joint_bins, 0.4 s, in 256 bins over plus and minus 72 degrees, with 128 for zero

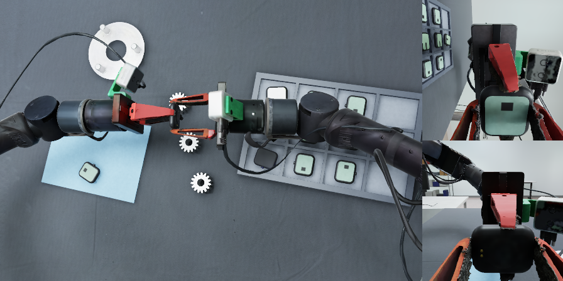R joints 10 147 -95 102 -42 -131, 445 -18 183, 2 99 15, 100 -2 -1, 43. L joints -13 149 -94 -90 36 29, 447 -2 186, -2 -100 0, 1 0 100, 36. Camera 298 -215 852, 15 21 -97, 0 -98 -21

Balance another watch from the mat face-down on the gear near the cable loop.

128 126 128 127 126 129 81 128 126 128 128 130 128 149
